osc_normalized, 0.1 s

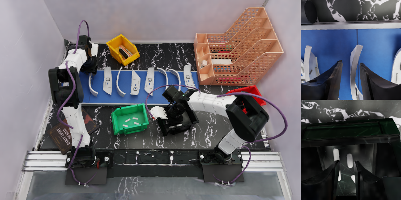R 176 -86 31, -9 37 -93, 97 25 1, 21. L 462 346 68, 38 12 -92, -7 -98 -16, 27. Camera -203 36 946, 49 -2 -87, -2 -100 1

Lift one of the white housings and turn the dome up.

[-0.001, -0.001, -0.003, 0.000, 0.000, 0.000, 0.53, 0.000, 0.000, 0.000, 0.008, -0.001, 0.006, 0.40]
